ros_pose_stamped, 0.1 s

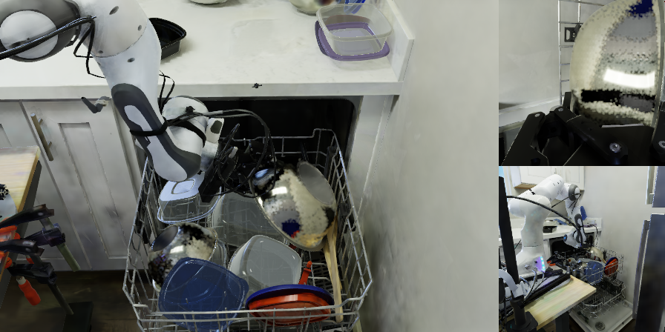R 692 223 -191, 87 -6 -48, -49 -3 -87, 80. Camera 547 -559 596, 8 72 -69, 99 -11 0
pose: {position: {x: 0.6916, y: 0.2228, z: -0.1913}, orientation: {x: -0.609, y: 0.609, z: -0.382, w: 0.335}}
gripper: {position: 0.0803}

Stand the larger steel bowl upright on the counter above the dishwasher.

pose: {position: {x: 0.7099, y: 0.2209, z: -0.1503}, orientation: {x: -0.587, y: 0.601, z: -0.391, w: 0.377}}
gripper: {position: 0.0643}
